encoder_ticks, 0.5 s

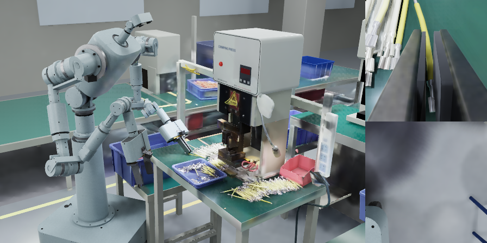R joints 153 -67 -82 -119 27 129 5, 378 -422 113, 24 -2 -97, 0 -100 2, 88. L joints 50 86 -29 -106 32 63 -44, 393 67 19, 72 -29 -63, -38 -93 0, 3. Camera 1000 -1674 853, -32 88 -34, 94 34 0
3786,1290,1118,692,2352,3514,2100,88,2622,3025,1724,845,2411,2763,1545,3

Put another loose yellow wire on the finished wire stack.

3784,1293,1122,692,2354,3513,2098,87,2573,3051,1716,777,2339,2858,1627,0
